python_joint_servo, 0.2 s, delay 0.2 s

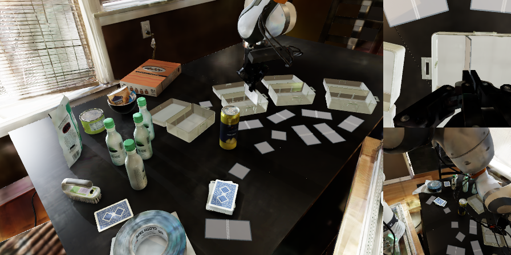R joints -35 36 4 -110 -8 145 14, 522 -322 93, -4 -2 -100, 61 79 -5, 5. Camera 195 495 546, 49 -63 -60, -80 -60 -3
arm.servo_j([-0.613, 0.634, 0.072, -1.927, -0.145, 2.527, 0.238])
arm.gripper.move(0.005)

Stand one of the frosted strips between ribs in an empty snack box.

arm.servo_j([-0.621, 0.633, 0.075, -1.927, -0.107, 2.525, 0.235])
arm.gripper.move(0.000)
